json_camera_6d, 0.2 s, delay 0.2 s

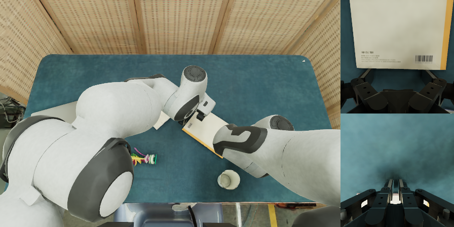R 278 143 840, -6 33 94, -60 74 -30, 10. L 89 8 907, 4 40 92, -60 74 -29, 85. Camera 851, 1 -37 -93
{"right": {"position": [0.278, 0.143, 0.840], "rotation": [0.797, 0.584, -0.154, -0.601, 0.741, -0.301], "gripper": 0.010}, "left": {"position": [0.089, 0.008, 0.907], "rotation": [0.800, 0.536, -0.270, -0.599, 0.745, -0.294], "gripper": 0.085}}

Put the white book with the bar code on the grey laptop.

{"right": {"position": [0.268, 0.134, 0.845], "rotation": [0.797, 0.585, -0.151, -0.601, 0.741, -0.300], "gripper": 0.010}, "left": {"position": [0.099, 0.020, 0.904], "rotation": [0.800, 0.529, -0.282, -0.597, 0.745, -0.296], "gripper": 0.085}}
